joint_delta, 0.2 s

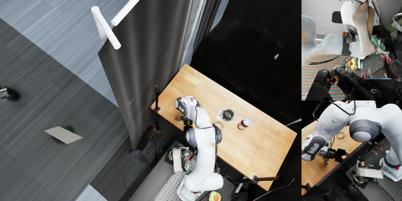R joints 46 38 -3 -102 8 64 82, 213 254 161, -78 -58 -22, 6 28 -96, 85. Camera -253 241 1870, 28 25 -93, 66 -75 0

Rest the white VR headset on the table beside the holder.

R519557500547563453594499
